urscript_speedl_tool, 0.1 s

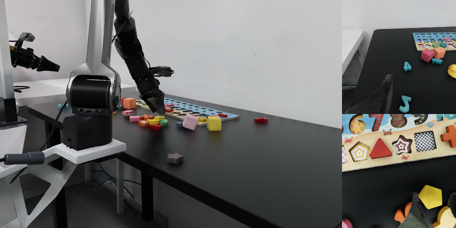R -41 222 1026, 37 91 20, 48 0 -88, 41. L -429 98 1178, 76 33 56, 59 2 -81, 100. Camera 261, 0 23 97, 100 0 0

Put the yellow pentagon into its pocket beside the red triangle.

speedl(in_tool([0.000, 0.000, 0.000, 0.00, 0.00, 0.00]), a=5) # right
rq_move(149) # right
speedl(in_tool([0.000, 0.000, 0.000, 0.00, 0.00, 0.00]), a=5) # left
rq_move(0) # left
